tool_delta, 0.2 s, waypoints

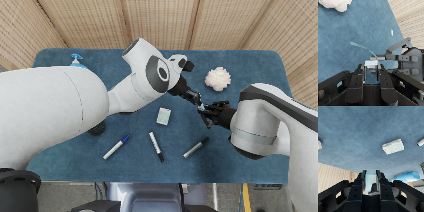R 181 657 252, -52 67 53, -71 0 -70, 18. L 146 632 275, 68 71 -20, 53 -66 -53, 18. Camera 832, 1 93 37, 100 -1 0

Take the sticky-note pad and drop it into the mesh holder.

R500500500500500500528 L501499500500500500482
